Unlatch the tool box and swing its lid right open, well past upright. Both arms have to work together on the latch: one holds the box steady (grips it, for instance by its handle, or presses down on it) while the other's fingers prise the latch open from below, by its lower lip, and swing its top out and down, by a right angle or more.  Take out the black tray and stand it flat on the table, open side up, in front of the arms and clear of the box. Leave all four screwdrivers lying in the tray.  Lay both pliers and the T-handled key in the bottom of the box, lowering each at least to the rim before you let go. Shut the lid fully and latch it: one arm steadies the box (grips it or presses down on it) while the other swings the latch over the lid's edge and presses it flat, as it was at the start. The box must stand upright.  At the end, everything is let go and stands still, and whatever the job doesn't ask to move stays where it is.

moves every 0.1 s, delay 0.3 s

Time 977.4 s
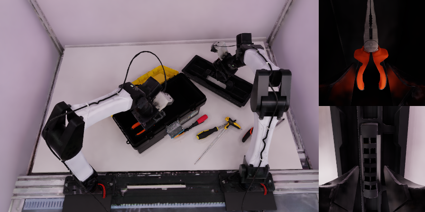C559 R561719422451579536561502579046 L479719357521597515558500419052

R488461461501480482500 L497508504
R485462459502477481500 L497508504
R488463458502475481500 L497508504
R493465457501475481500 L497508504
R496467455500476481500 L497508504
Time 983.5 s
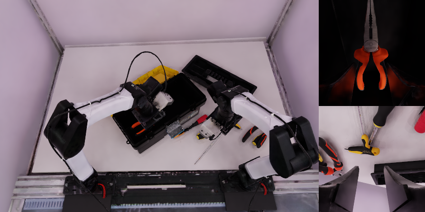C559 R563720362509599509432500573046 L478721358520597514557500418063

R502504512502524501500 L499472499
R501503512502521501500 L499463499
R500501512503516501500 L498457498
R501501510503511501500 L494455493
R500499509503507501500 L492452492
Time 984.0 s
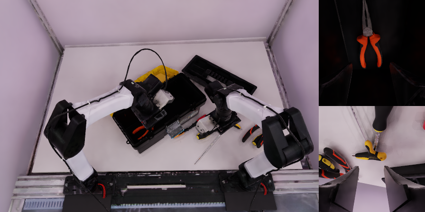C559 R564724361513599503450504586046 L479715360521597515557500418064

R500504510502505501500 L492450492
R500509510502505501500 L491449491
R500514509502504501500 L489451491497500502500
R501521508502504501500 L486458494494493500513
R502526505501504501500 L484467498490487498513
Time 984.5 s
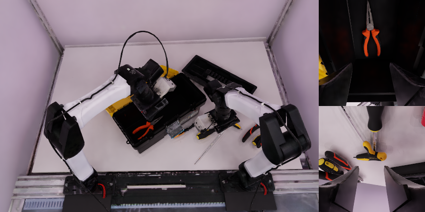C559 R564724362513599503455503589046 L480697361522596517557501418064

R502529505501504500500 L482478502486482496521
R501529507501504501500 L483483503484479493512
R500521508502504501500 L485484502483478491509
R500513508502504501500 L487482501484478489500
R500507507502504501500 L488486502485478488500
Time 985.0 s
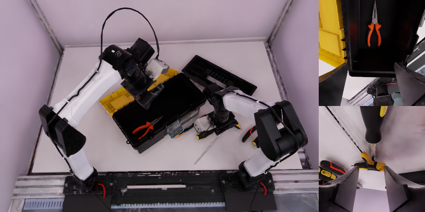C559 R564732362513599502455504589046 L475680366525595517568495427087

R501505506502504501500 L487493502485479487500
R502505504501504500500 L486503503485479486500
R502505503500504500500 L486508505486479484500
R502505503500503500500 L486514505487479483500
R502505503500503500500 L486515506489480482500
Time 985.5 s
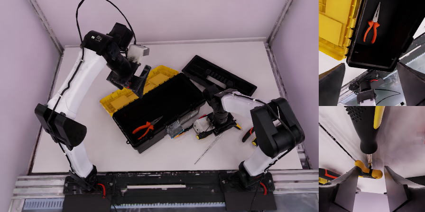C559 R564734363512599504455502590046 L467674371533593514584478450088

R502505503500503500500 L486510507494480480500
R502505503500503500500 L486506508497480479500
R502505503500503500500 L486506507498480478500
R502505503500503500500 L486506507498480478500
R502505503500503500500 L485507506499481478500
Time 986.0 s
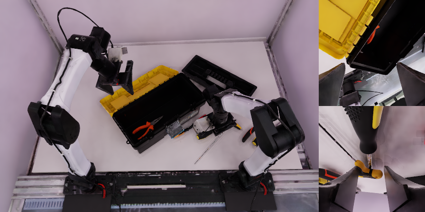C559 R564734363512599504456502590046 L456683374543589511589459480088

R501503502 L485507505499481478500
R500501502 L484507502500481478500
L484506501501481478500
L484506499502481477500
L484505499503482477500
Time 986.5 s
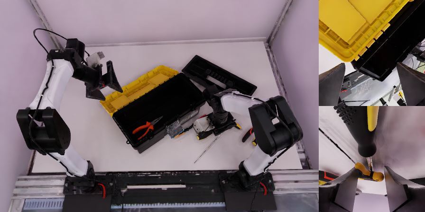C559 R564735363513599503458502591046 L445689376556580521581442507088

L485509498503482477500
L485511499503482477500
L487519499503483479500
L488524501503485480500
L492522502503488483500
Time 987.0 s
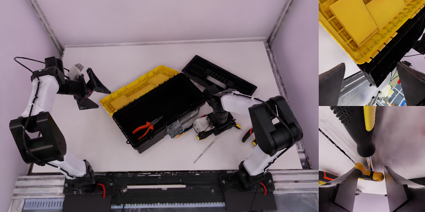C559 R564735363513599504458502591046 L434696375564568536562427529088

L494523500504489483500
L495524499504489483500
L496527496502490483500
L499518498502493487500
L501513498503495488500
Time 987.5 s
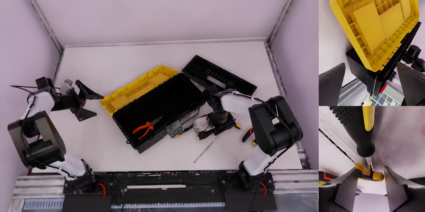C559 R564735363513599504458502591046 L427709373565557550540418541088

L503509496504496489500
L503510493502495488500
L503511492501496489500
L504508493501497490500
L505507493502498490500
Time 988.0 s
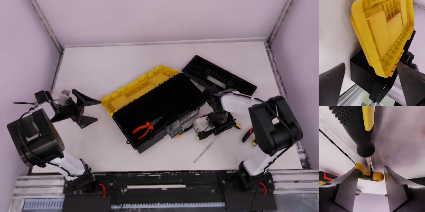C559 R564735363513599504458502591046 L424715372564552556531415543088

L506506493501498490500
L506506492501498490500
L506505492501498491500
L507503493501499492500
L508500494501500492500
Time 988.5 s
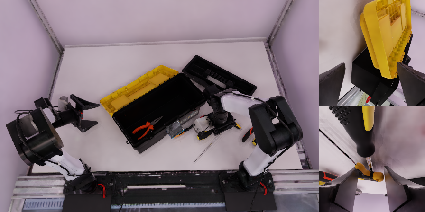C559 R564735363513599504458502591046 L423718371564549560524414544088

L509499495501501493500
L509499494500501493500
L509499494500501493500
L509499493500501493500
L509499493500501493500
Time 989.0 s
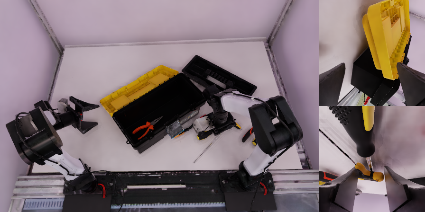C559 R564735363513599504458502591046 L422719371563547562523413544088

L510499493500502493500
L510499493500502493500
L510499493500502493500
L509499493500501493500
L509499493500501493500
L508499494500501494500
L507499495500501495500
L506499496500501495500
L506500496500501496500
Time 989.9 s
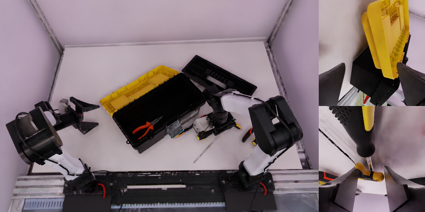C559 R564735363513599504458502591046 L423719371564546561521413544088

L506500496500501496500
L506499496500501496500
L506499496500501496500
L506499496500501496500
L506499496500501496500
L506499496500501496500
L505500496500501496500
L504500497500500497500
L502500499
hold
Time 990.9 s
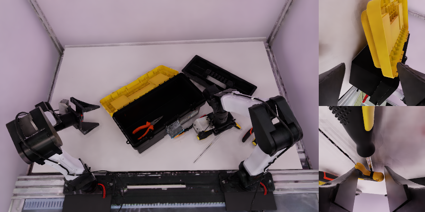C559 R564735363513599504458502591046 L424719370566544561519412544088

hold
R500500500500500500460
R500499500500500500460
R500500500500500500460
R500500499500500500460
